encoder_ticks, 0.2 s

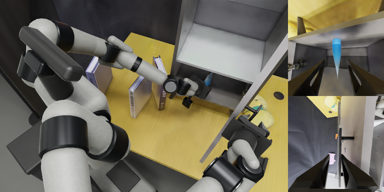R joints -117 118 -113 -119 -100 -11 10, 308 -396 523, 94 6 -35, -7 100 0, 32. L joints -46 -4 -79 -64 -98 5 -59, 560 -142 214, 82 0 -57, 0 100 0, 61. Camera -106 -365 1064, 41 38 -83, 69 -73 1
711,3387,765,698,909,1923,2159,32,1522,1997,1149,1319,931,2107,1372,61

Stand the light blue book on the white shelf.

711,3387,765,698,909,1923,2159,32,1519,2026,1127,1263,939,2124,1343,62
